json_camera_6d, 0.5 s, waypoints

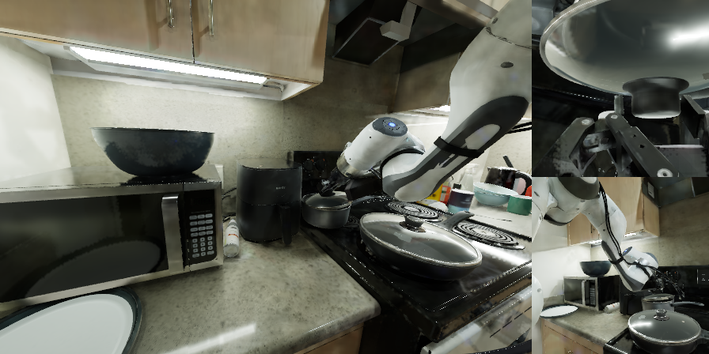R 247 53 682, -13 50 86, -92 26 -29, 56. Camera 331, 3 -98 -21
{"arm": {"position": [0.247, 0.053, 0.682], "rotation": [0.362, 0.828, -0.429, -0.923, 0.256, -0.286], "gripper": 0.056}}

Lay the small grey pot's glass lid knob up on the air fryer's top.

{"arm": {"position": [0.247, 0.052, 0.681], "rotation": [0.354, 0.829, -0.434, -0.927, 0.247, -0.283], "gripper": 0.002}}
